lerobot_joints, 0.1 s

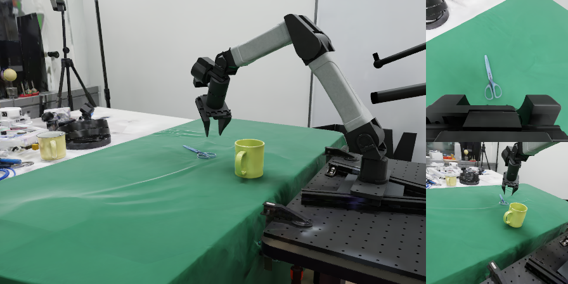R joints -4 125 101 -38 20 30, 496 -72 91, 42 -37 -83, -64 -77 2, 42. Camera -94 948 383, 49 -83 -26, -86 -50 0
{"j1.pos": -4.1, "j2.pos": 125.2, "j3.pos": 101.2, "j4.pos": -38.0, "j5.pos": 19.6, "j6.pos": 30.0, "grip.pos": 57}

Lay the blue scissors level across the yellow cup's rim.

{"j1.pos": -6.2, "j2.pos": 131.0, "j3.pos": 105.2, "j4.pos": -34.5, "j5.pos": 10.9, "j6.pos": 16.8, "grip.pos": 58}
